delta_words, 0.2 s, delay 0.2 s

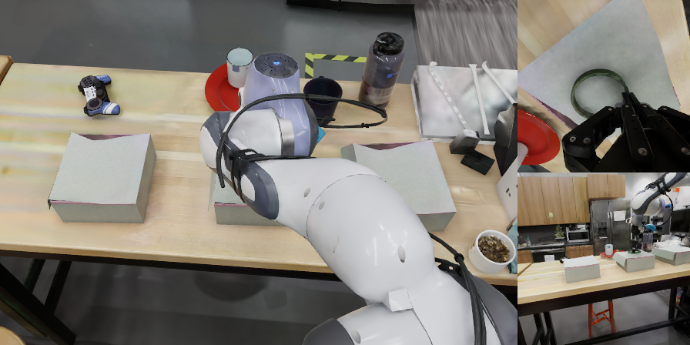R -14 824 589, -12 99 9, -57 0 -82, 6. Camera 941, 0 81 58, 100 0 0

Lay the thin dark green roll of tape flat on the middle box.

R left 1 down 1 near 5 tipaway 1 ccw 1 tipleft 2 open 24
